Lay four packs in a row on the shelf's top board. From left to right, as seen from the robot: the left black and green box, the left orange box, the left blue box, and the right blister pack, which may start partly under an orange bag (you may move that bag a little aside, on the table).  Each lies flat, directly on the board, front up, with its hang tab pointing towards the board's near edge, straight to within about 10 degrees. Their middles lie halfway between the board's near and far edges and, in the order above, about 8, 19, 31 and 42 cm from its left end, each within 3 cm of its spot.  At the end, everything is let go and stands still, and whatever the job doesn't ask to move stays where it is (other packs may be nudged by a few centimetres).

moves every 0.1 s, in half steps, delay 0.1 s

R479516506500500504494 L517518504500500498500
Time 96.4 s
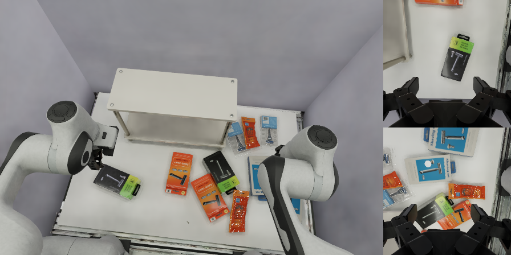C564 R582715309499600501487501401085e569632191 L429713326501600503490503401085e417632206

R457532515501500508494 L535534506500502496500
R434550521501502512491 L551552510497502494500
R420564527502502514495 L563568509497502494500
R417572529502504516491 L568576511495500492500
R419574529502504516494 L568578511495500492500
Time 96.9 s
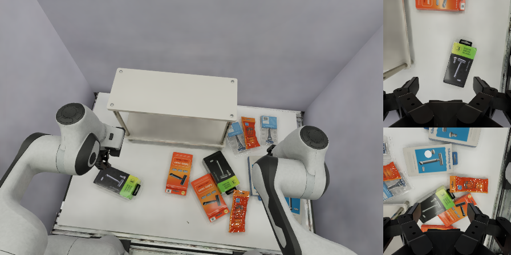C564 R574719312494600502488501401073e571630193 L435718328503600504488504401085e417631209

R421572529502504516490 L566578511495500492500
R421570529502504516494 L564576511495500492500
R421570529502506514491 L566574511495498492500
R421570529502506514495 L566574511495498492500
R420570527502506514490 L566574511495498492500
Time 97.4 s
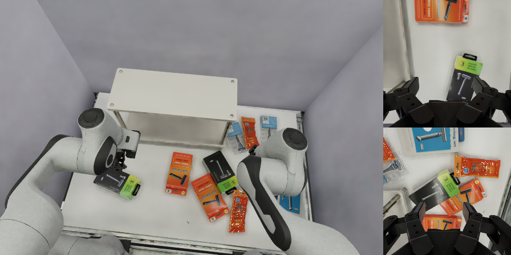C564 R562729316486599503487501401060e573627201 L446729329507600502486503401085e417627217

R420570527502504516494 L564576511495500494500
R420570527502504516490 L564576511495500494500
R420570527502504514495 L564576511495500494500
R423572529502504514489 L566576511495498492500
R425572529502502514494 L566576511495498492500
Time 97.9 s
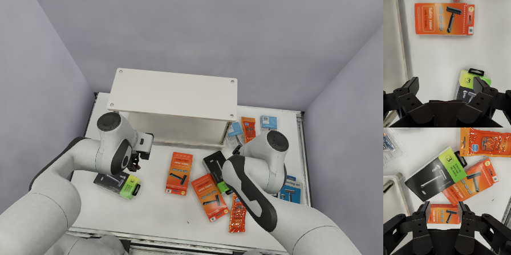C564 R547739321477597504485501401045e574624213 L457740332511599501485503401085e419624229

R425572530502500514489 L566574513493498493500
R425570532502500514494 L566574513493500493500
R423568535504500514491 L566574517495500492500
R424568539504500514495 L568574519495502492500
R426574536504498514489 L562580517495502492500
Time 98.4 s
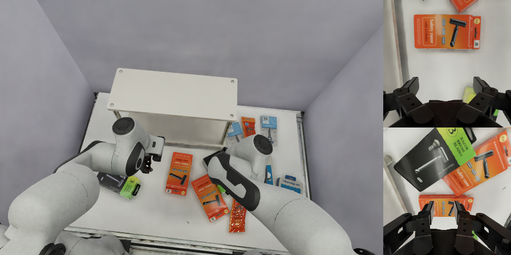C564 R532751324467594506483500402030e571623229 L469752333515599500485502401085e424623244

R427578534504498514494 L556584514495504492500
R451562528503498508495 L540566512495502494500
R458562525503500506494 L529566507496502496500
R464558522503500506494 L523562506498502496500
R464556518505500508500 L519560504497504494500
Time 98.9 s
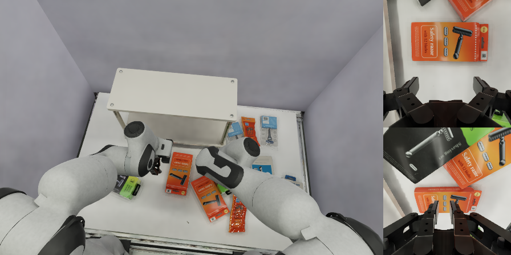C564 R521761328459591506482499402017e566625243 L476764334518598498484501401085e429625257

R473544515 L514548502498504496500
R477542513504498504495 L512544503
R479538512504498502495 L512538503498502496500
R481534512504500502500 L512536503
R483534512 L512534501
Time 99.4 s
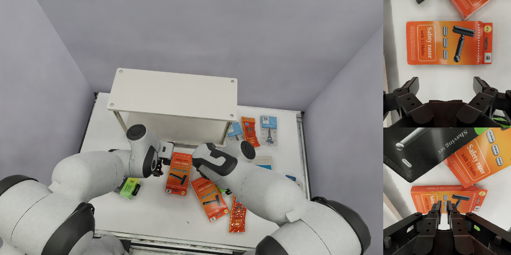C564 R517767329456589507482499402010e562627250 L478770334520598497483500401085e432627263

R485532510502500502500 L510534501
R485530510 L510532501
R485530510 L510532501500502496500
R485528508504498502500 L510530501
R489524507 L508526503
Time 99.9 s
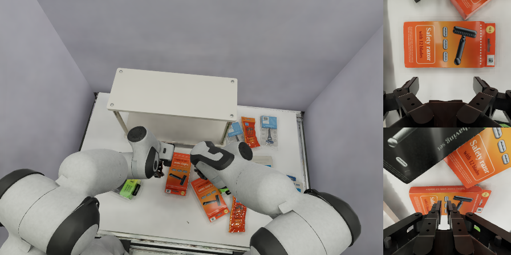C564 R515771329454588507482498402010e560629254 L478774333521598496483500401085e434628266

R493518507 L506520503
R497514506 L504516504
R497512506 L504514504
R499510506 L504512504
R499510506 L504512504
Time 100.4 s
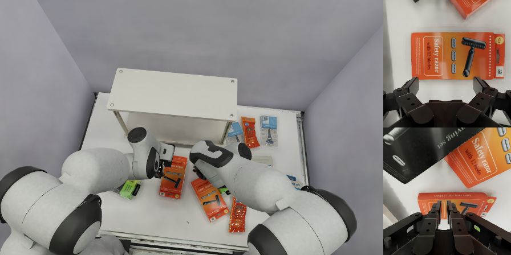C564 R514772329453588507482499402010e559630256 L479775333521598496483500402085e435628268

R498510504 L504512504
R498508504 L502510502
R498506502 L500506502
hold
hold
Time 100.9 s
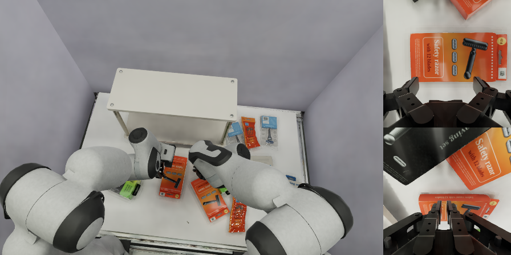C564 R514774330454588508483500402010e559630257 L480777333522598496482500402085e435629269

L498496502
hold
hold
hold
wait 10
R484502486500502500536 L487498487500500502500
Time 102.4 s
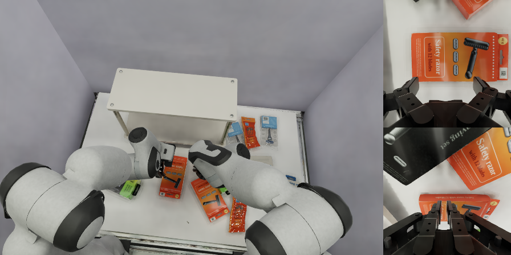C564 R514774330454588508483500402010e559630258 L479777334522597496482500402085e435629270

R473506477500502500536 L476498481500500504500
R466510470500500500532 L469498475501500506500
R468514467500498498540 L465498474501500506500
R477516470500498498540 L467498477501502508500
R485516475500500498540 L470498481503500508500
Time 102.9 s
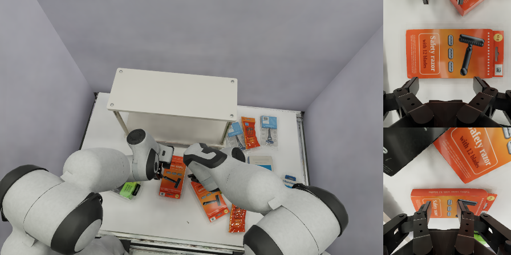C564 R508774327453588509482500402046e557630257 L477777332521598495482499402085e435628268

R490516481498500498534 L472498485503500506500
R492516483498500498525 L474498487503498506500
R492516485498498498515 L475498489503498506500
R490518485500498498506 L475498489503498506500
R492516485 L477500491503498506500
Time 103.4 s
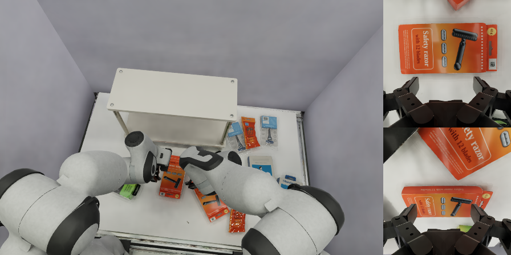C564 R505775324453588509481500402085e556630257 L475777329519598495481499402085e434628266

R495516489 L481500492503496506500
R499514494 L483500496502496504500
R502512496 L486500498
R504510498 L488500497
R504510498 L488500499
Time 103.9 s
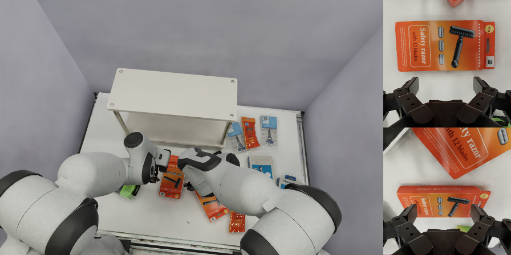C564 R504776322453588509482500402085e555631257 L473777328518598495481499402085e433627265

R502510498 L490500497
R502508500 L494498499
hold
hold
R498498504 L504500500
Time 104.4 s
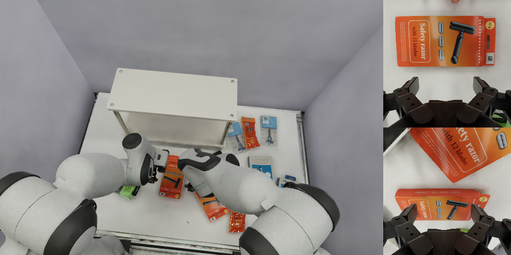C564 R504777322454588508482500402085e555631258 L471777328517598496482500402085e433627265

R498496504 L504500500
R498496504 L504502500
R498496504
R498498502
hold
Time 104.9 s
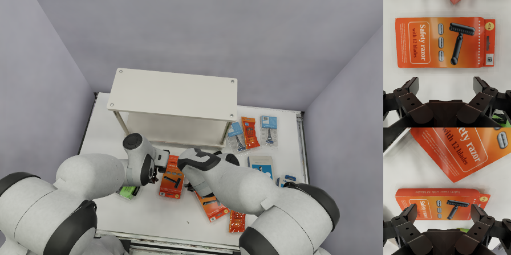C564 R504777322454588508482500402085e555631258 L472776328517598497482500402085e433627264

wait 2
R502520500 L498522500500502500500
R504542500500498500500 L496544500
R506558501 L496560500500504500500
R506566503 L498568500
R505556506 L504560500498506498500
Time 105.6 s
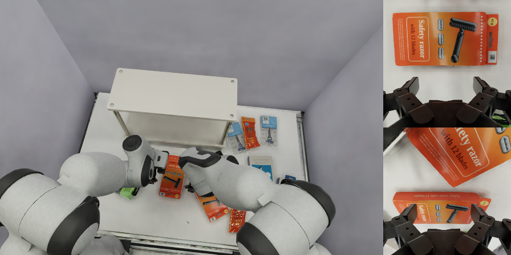C564 R504780322453588509483501402085e554632260 L470779328516599498482501402085e434628266

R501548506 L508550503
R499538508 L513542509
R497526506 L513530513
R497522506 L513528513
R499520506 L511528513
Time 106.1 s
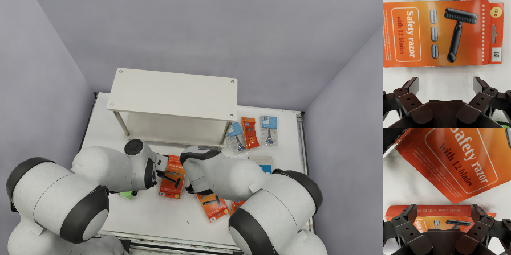C564 R505788321454588508483500401085e551637267 L470787327515599497480500402085e437631274

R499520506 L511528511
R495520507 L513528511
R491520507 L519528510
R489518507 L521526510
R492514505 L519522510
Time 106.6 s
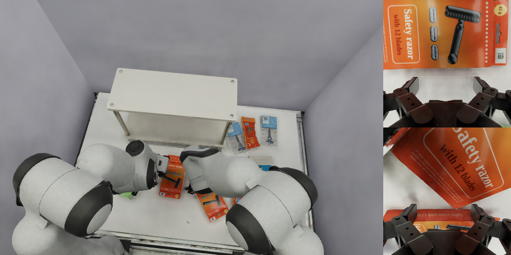C564 R504791322453588508483500401085e550639270 L470789327515599497480500402085e438632276

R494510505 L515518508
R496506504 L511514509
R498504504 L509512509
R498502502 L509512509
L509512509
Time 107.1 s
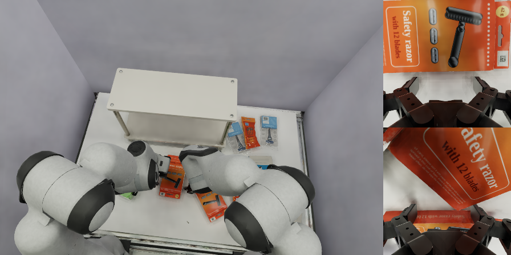C564 R504792322453588508483500401085e549640271 L471790327515599497480500402085e439633278

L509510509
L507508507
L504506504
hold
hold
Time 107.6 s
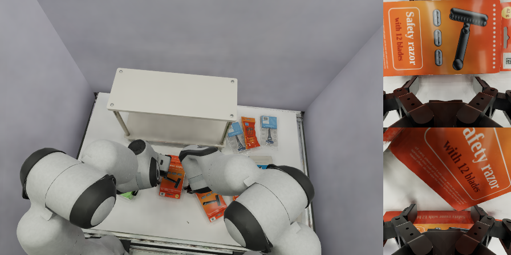C564 R503792322454588508483500401085e549640271 L472792328517598496480500402085e439635280

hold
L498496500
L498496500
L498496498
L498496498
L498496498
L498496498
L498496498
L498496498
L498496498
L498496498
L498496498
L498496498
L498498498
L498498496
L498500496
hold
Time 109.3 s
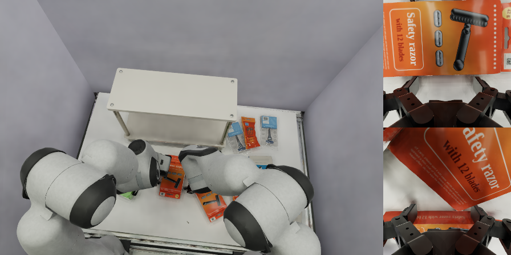C564 R503792322454588508483500401085e549640271 L473792328517598496479500402085e439635280

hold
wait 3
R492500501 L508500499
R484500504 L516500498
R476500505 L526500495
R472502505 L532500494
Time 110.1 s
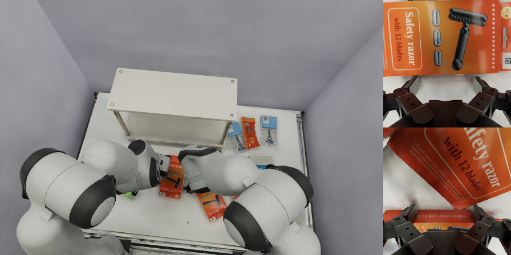C564 R502792323453588508484501401085e549640271 L472792328517598496479500402085e439635280

R472504505 L534500496
R470504505 L536500496
R465502508 L540500496
R461502508 L544500495
R455502509 L550500494
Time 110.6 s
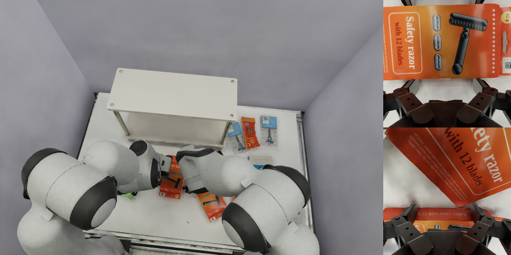C564 R502792323455589509484501401085e548640271 L474792327517599497481500402085e440635280

R455502507 L550500494
R455502507 L548500495
R455500507 L547500493
R455500507496498504500 L547500493
R455500507496498504500 L547500493
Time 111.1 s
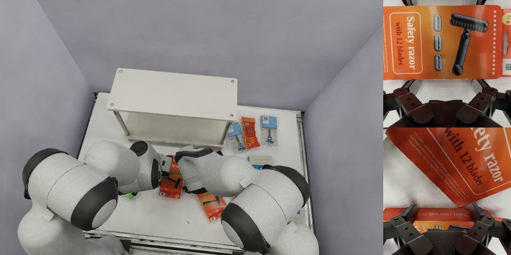C564 R502792323456589509483502401085e547641271 L474792327516599497482500402085e440635280

R455500507496498504500 L547500493
R455500507496498504500 L547500493
R453500507496498504500 L547500493
R453500507496498504500 L547500493
R452494505497498506500 L547496491
R452488505497498506500 L547490491
R454474501497498506500 L547480487
R454460499497498506500 L546470483
R451432493497496506500 L546446477
R450406487497496506500 L543428469
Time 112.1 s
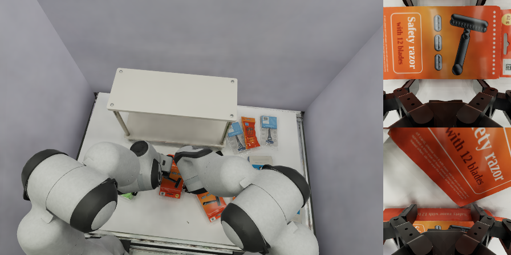C564 R502792323457590509483501402085e548640270 L474790328516599498482501402085e439634278

R452380485499498508500 L545406469496506498500
R452366485499498508500 L545392469496506498500
R452388485499498510500 L545416469496506498500
R452416483499496510500 L545444467496506498500
R452444481497496510500 L544472465494504501500
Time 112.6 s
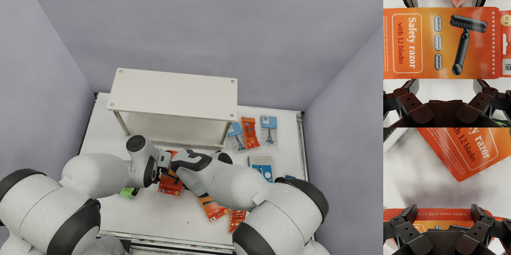C564 R502779324458590510482503402085e552633261 L474777329517599499482502402085e434628265

R452464483495496511500 L544492465494504501500
R450472485493496509500 L545500469492504501500
R451472489493496509500 L543500473494506501500
R451470491495496509500 L544498475494506501500
R451470493495496511500 L544498477494506501500
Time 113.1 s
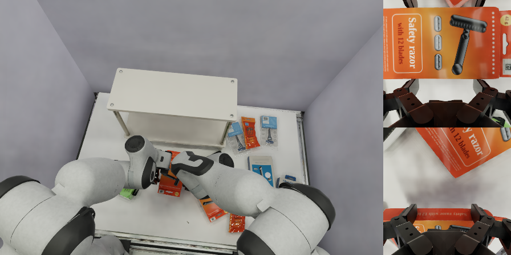C564 R502777323458590510482503402085e553631257 L474774327517599499482502402085e433626261

R451470493495496511500 L544498477494506501500
R447438494495496511500 L540466477494504501500
R443408496495496511500 L538434480494504501500
R439362499497494510500 L534390482
R438328501497494510500 L530354483496502498500
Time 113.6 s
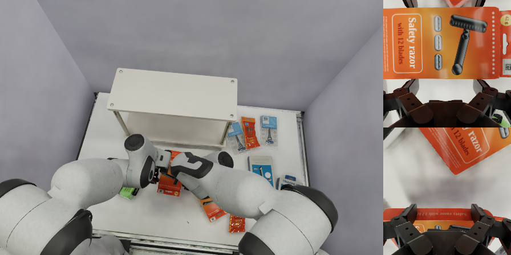C564 R501774323458590509483502401085e555630255 L473771327516599498483501402085e431626258

R441352496497494510500 L536378480
R443340492499494510500 L536368478
R445336490497494508500 L538364476496504500500
R449370490497496506500 L542396475
R447356492498496504500 L540384479496504500500
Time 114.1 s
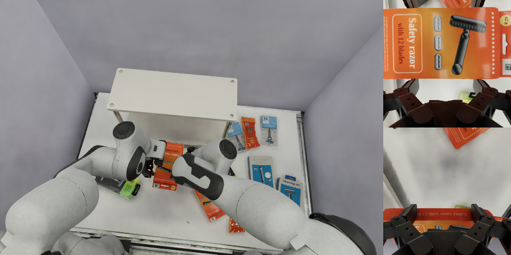C564 R498751325455589508486501401085e563625239 L470749329517598499485501401085e422623239

R445346494498494504500 L538372480
R443328496498494502500 L536352484496502500500
R445360498498494502500 L539384486
R445354498 L539378488
R445352496 L539372486496502500500
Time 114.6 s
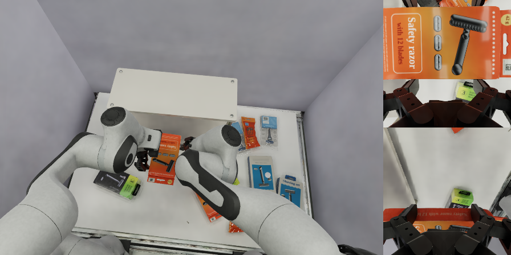C564 R495728326454588506488501401085e570623226 L468727329517599499487502401085e417625224

R444338500498494500500 L537356490
R444330518500494500500 L537342508496500498500
R443330534500494500500 L537340524
R447362552 L541368544
R451398568 L543398562494502499500
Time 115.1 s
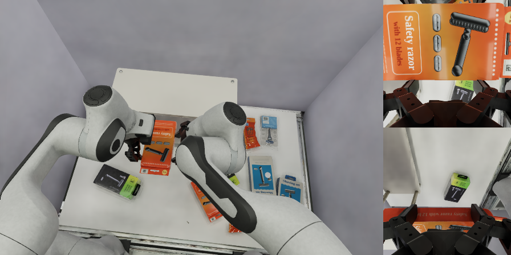C564 R492700329453588505490501400085e572623220 L465701331516599501489502401085e415627218

R455442583 L547436577492504499500
R458474595496498496500 L548464591492504499500
R459498605494498497500 L549486601490504499500
R460510607494498497500 L550498605490506499500
R460516609496498496500 L552502607492506499500
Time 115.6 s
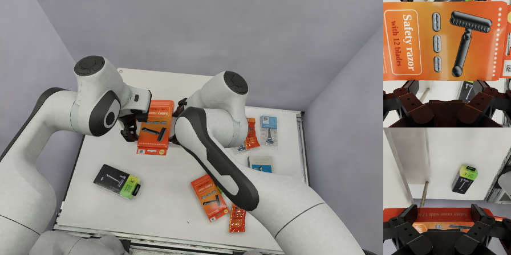C564 R490688342452588506491502400085e569623229 L463691344516599502490503401085e417625228

R462516609 L552502607492506499500
R462516609 L554502607494506497500
R464516609 L554502607494506497500
R464516609 L554502607496506496500
R464516611 L556502606496506496500
